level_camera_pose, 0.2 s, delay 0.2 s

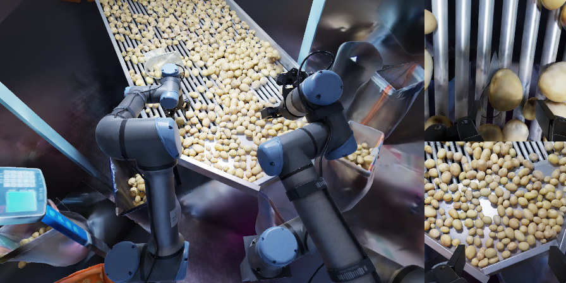R 220 642 527, -5 88 47, 99 -1 12, 87. L -191 1004 825, 0 100 -1, 86 0 51, 60. Camera 1064, -1 83 55, 100 1 0
R555661382495588547599499512087 L452751456500600499586500551060

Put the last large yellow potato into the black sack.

R555661382495588547599499512088 L452761458500600499586500551057
